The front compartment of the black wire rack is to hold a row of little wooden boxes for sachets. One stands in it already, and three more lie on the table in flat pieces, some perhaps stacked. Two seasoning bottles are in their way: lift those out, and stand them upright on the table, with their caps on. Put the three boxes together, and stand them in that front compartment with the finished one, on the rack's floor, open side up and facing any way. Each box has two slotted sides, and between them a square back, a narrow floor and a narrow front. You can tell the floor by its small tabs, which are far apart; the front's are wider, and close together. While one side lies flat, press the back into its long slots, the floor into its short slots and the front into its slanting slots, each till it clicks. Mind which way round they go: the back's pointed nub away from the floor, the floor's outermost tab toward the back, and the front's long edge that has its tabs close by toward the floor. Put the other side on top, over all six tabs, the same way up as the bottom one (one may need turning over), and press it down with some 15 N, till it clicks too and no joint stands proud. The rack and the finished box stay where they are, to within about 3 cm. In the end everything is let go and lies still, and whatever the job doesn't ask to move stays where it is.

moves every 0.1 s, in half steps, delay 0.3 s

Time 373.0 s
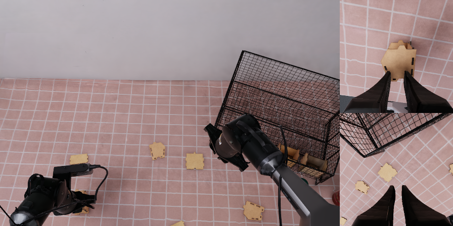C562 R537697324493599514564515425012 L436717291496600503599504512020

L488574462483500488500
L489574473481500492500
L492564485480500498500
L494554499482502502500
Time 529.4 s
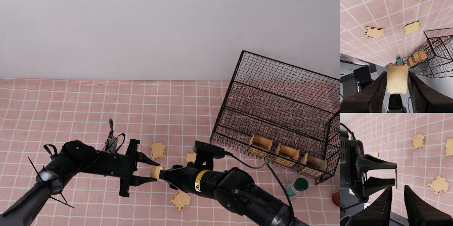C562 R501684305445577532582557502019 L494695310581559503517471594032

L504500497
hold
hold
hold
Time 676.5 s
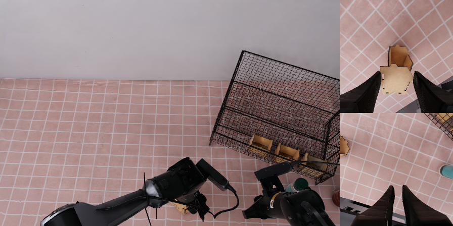C562 R562703291494598520595500532013 L513713296501600500572499430051

hold
hold
L506502503
L511504505
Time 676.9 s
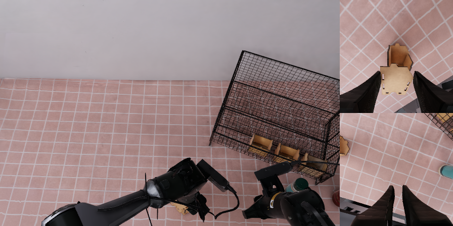C562 R562703291494598520595500532013 L513713295500600500572499430051

L519506508500502502490
L521508509
L517512506
L510514503
L506514501
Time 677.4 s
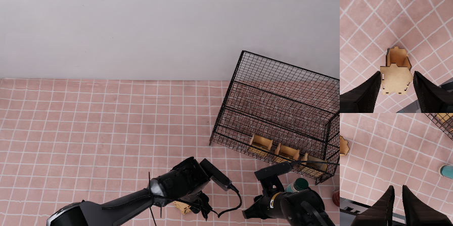C562 R562703291494598520595500532013 L516714297500600500571500430051

L504510500
L504506500
L502504500
hold
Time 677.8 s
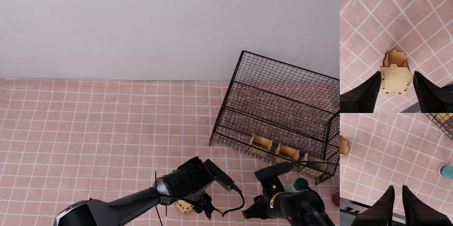C562 R562703291494598520595500532013 L517717296498600499571500430051

hold
hold
hold
hold
hold
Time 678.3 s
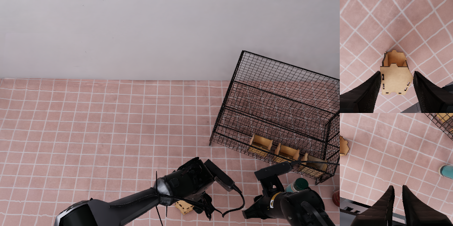C562 R562703291494598520595500532013 L517717296499600499571500430051

hold
hold
L500500502
L500502504
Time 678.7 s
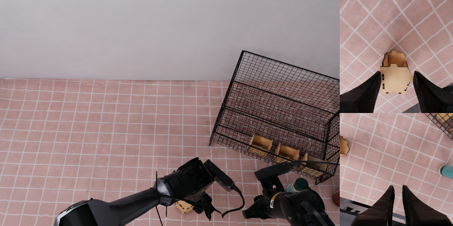C562 R562703291494598520595500532013 L517717297499600499571500430051

L500504504
L500508502
L500506502
L500504502
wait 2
L498504502
L498504504
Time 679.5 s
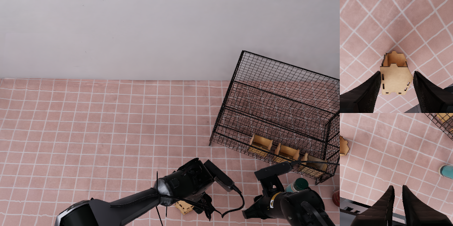C562 R562703291494598520595500532013 L517718297499600499571500430051

L498504502
L498506502
L498508500
L500508500
L500506500
L500506500
L500506500
L500506500
L500506500
L500506500
L500504500
L500504500
L500504500
L500504500
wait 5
L500502498500500500514
hold
L500502496500500500496
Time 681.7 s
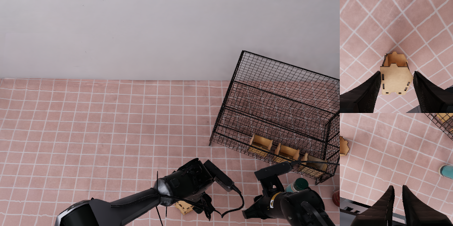C562 R562703291494598520595500532013 L517718297499600500571500430051

L499488494500500500488
L500480496
L500480498500500498505
L500480498500500498512
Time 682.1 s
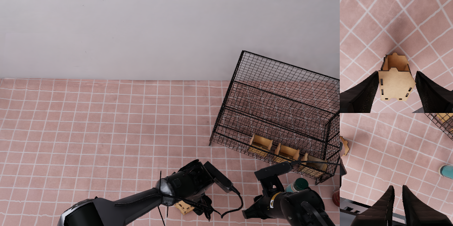C562 R562703291494598520595500532013 L517721297497600499571501430055

L500480498500500498511
L502480498500500498505
L504480498
L502484498
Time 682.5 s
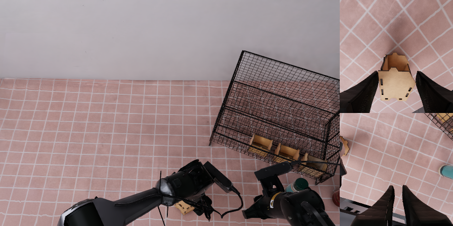C562 R562703291494598520595500532013 L517721297497600499571501430063

L502490500
L500490500
L500486498
L500478498
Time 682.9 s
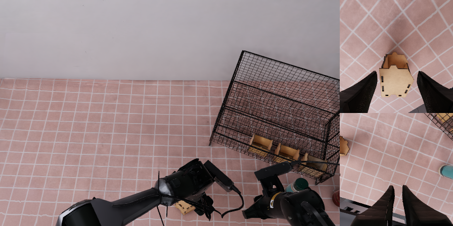C562 R562703291494598520595500532013 L517719297499600499571501430063

L500474498
R498500500 L498482500500498500500
L498490500500496500500
R478502497506490503500 L494498499490470497460
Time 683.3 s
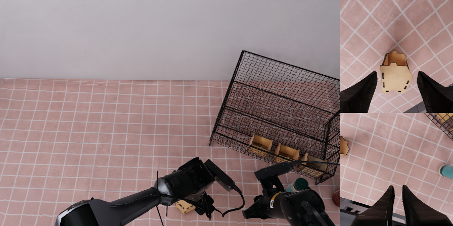C562 R562703291494598520595500532013 L517716297499600499571501430063

R460504497512478503500 L492500499483444494460
R430506496517464506500 L488500501473416493462
R412504495523456511500 L484502500467400492481
R400502494523456513500 L480504498462392495493
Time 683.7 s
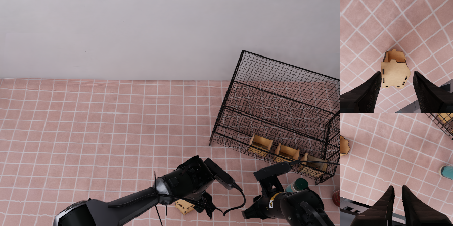C562 R561704290493598520594500535013 L517715296500600497576498435040

R398502494522458515500 L480504496458390497500
R396502493518462514500 L484504496458394499500
R396506493516464514500 L486504496458398501500
R396510491512468514500 L486504498458398501500
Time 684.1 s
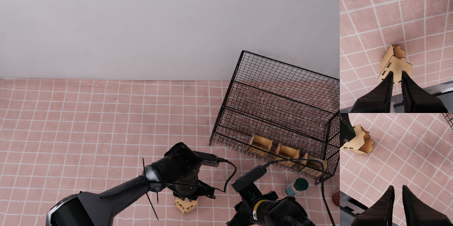C562 R545705289481594528581499559013 L515714297511598481599487492012

R396508491510470515500 L486504500458394501500
R412510497508478513500 L490504503464408500500
R423510505509484511500 L494504503472424499500
R442512515507492509500 L498504504484454498500
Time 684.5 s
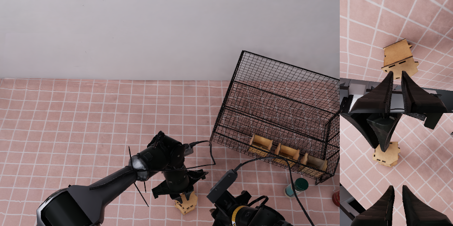C562 R529708287470591529568499574013 L512714296524592469587494549012

R457514521505496507500 L500504504492476499500
R470512518503500506500 L500506504498488500500
R476508517 L498506502500494500500
R482500512 L498506502
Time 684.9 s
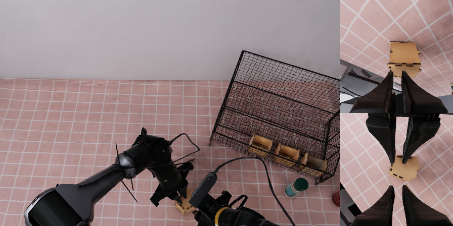C562 R520712288465589528562499578013 L511714296534588468568500573012

R485496508 L498506502
R489492507 L498506502
R489490505 L500504502
R491490505
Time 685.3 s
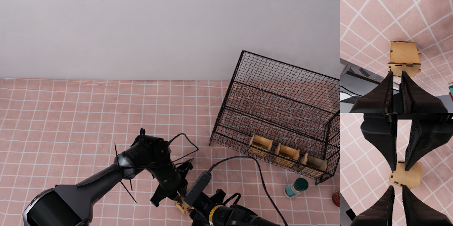C562 R518714290465589528562500578013 L511714296535588468567500574012

R491490505
R492492503
R496494502
hold
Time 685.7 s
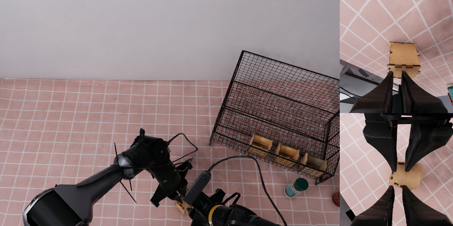C562 R517713290464589529562500578013 L511714296535588469566500575012

hold
hold
R496500502
R493502505 L502502498
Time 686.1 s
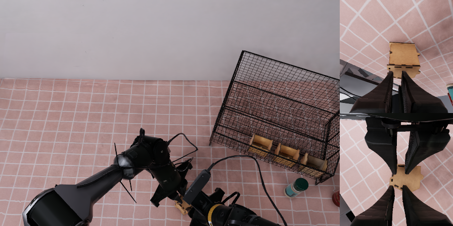C562 R517713290463588529563500578013 L511714296535588469566500575012

R491502509 L504502498
R491506511 L504504497
R491510511 L505506495
R490512513 L507508495
R495512509 L505510495
R497512508 L503514494
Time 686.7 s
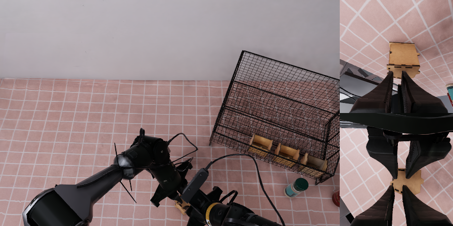C562 R515713292463588530563500578013 L511714296535588469566500575012

R502512504 L501516494
R502512502 L501516494
R504510502 L501512494
R506510501 L501510494
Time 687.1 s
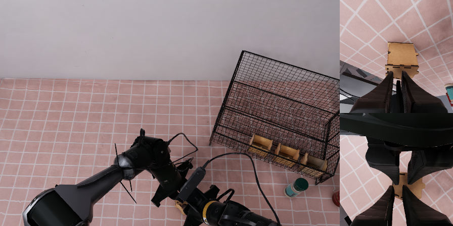C562 R514714293462588530562500578013 L512715297536588470565499576012

R506510501 L501508492
R506510499 L501508494
R508510499 L501506494
R506508499 L500504496
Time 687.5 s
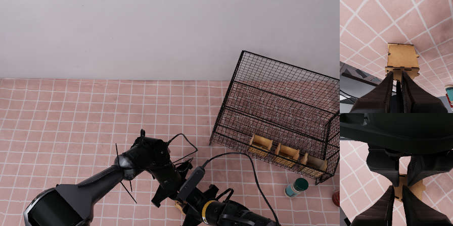C562 R513714293462587530562500578013 L512716296536588470565500576012

R506506499
R504504498
R502504498
hold
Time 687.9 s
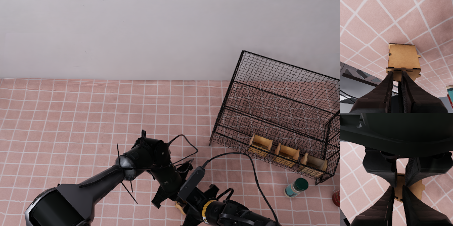C562 R514715293463588530563500578013 L512716296535588469565500576012

hold
hold
hold
R500502498 L500504500
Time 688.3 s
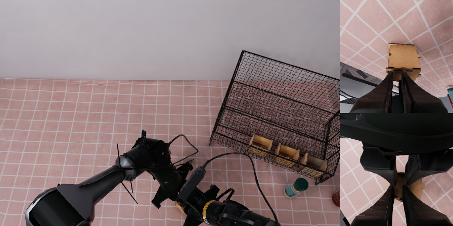C562 R514716293463588530562500578013 L512716296535588469566500575012

R502506498 L500508500
R502508500 L500510500
R500508500 L500512500
R511514493495500493500 L498518500500502502500
R522522487492500487500 L494524501499500506500
R541542475485500478500 L490540503499500508500
R561562461478502467500 L485558504499498512500
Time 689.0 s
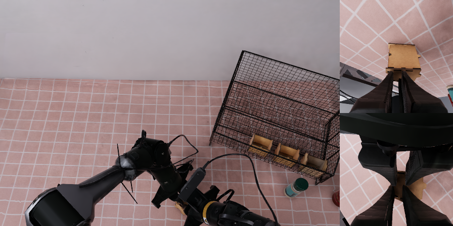C562 R514717293463588529562500578013 L512716296536588469566499575012

R587580444469502454500 L477580505498498516500
R616600425461502441500 L471600505498498520500
R642608408454502432500 L465616506497496524500
R667618389447504421500 L459630507499496526500
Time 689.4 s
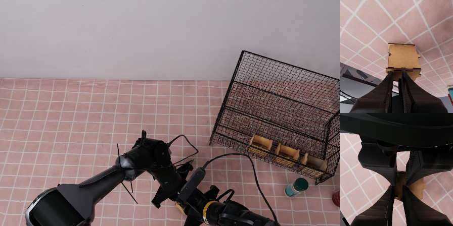C562 R514717293463588529562500578013 L512716296536588469566499575012

R688624376442504412500 L451644506499496528500
R710628362435504403500 L445658505498496532500
R706626362437504406500 L447658506498496532500
R704624364439504408500 L447656504498498530500
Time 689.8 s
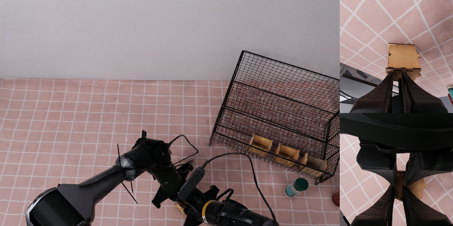C562 R514717293465589528562500578013 L512716296536588469566499575012

R701624357434502411500 L447656504496496532500
R697624351430502415500 L447658504494496534500
R692624344425500418500 L447658504492496535500
R687622339423500420500 L447658504489494537500
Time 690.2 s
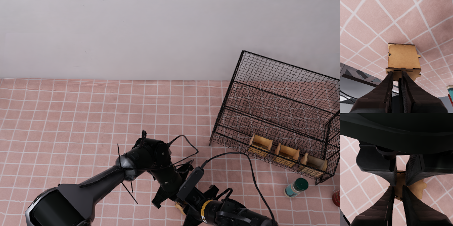C562 R514717293466590527562500578013 L512716296536588469566500575012

R687622339425500420500 L447658502492496535500
R687622339427500419500 L447658502494496534500
R694624348434500411500 L447658504498498530500
R701624357441500406500 L447658504503500529500
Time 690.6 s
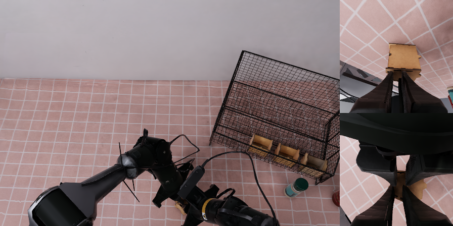C562 R514717293464590525562503578013 L512716296534588467565503576012

R705624368447502405500 L445656503505500525500
R710622376454504402500 L445654503507502523500
R711620385458504400500 L445652505510502521500
R712620395462504401500 L447652506510502521500
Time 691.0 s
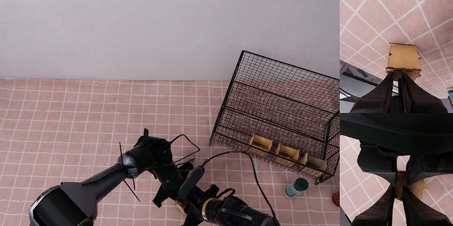C562 R514717293465590526562501578013 L512716296535588468565502576012

R712620395457504402500 L447652506507502523500
R712620393455504404500 L447652506505502527500
R710622382447504407500 L447654506500502530500
R707622372440504410500 L447656504496500532500
